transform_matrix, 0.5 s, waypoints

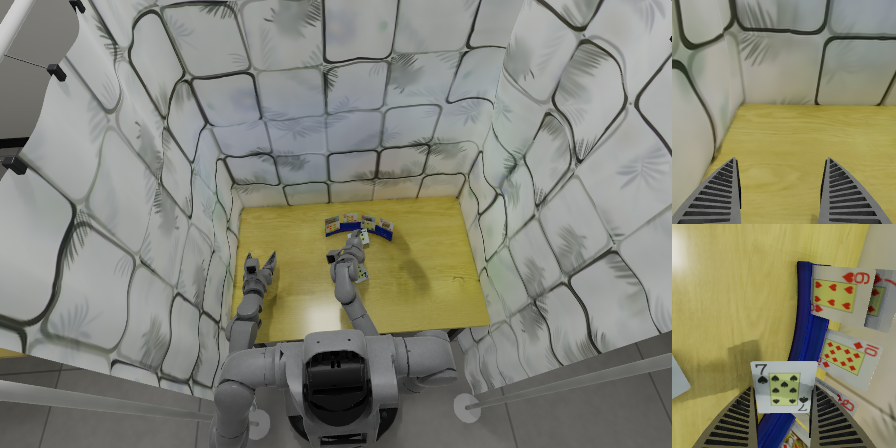R 555 -119 65, 69 -24 -68, 72 17 68, 59. L 494 273 101, 86 0 -50, 1 -100 1, 89. Camera -147 -12 1447, 49 -1 -87, -6 -100 -3
right matrix: 0.052 0.717 0.695 0.555 0.956 0.166 -0.243 -0.119 -0.290 0.677 -0.677 0.065; gripper: 0.059
left matrix: 0.503 0.007 0.864 0.494 0.008 -1.000 0.004 0.273 0.864 0.005 -0.503 0.101; gripper: 0.089

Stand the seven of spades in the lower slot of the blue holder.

right matrix: 0.544 0.531 0.649 0.554 0.834 -0.425 -0.352 -0.144 0.089 0.733 -0.674 0.071; gripper: 0.048
left matrix: 0.503 0.008 0.864 0.494 0.008 -1.000 0.004 0.273 0.864 0.005 -0.503 0.101; gripper: 0.090
